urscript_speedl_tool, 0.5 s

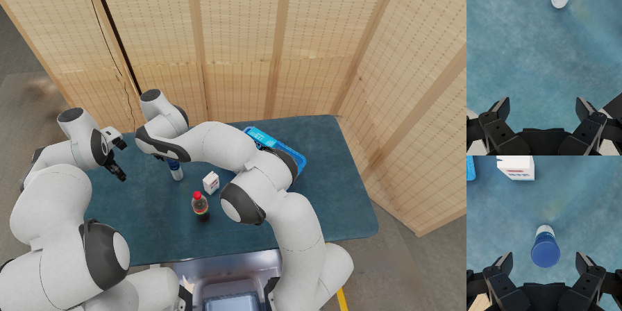R -271 925 631, 1 100 -1, -65 0 -76, 80. L -457 871 502, 0 100 0, 78 0 -63, 85. Camera 1148, -1 83 55, 100 1 0

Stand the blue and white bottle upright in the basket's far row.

speedl(in_tool([-0.003, 0.006, 0.017, 0.00, 0.00, 0.00]), a=5) # right
rq_move(12) # right
speedl(in_tool([0.000, 0.000, 0.000, 0.00, 0.00, 0.00]), a=5) # left
rq_move(1) # left
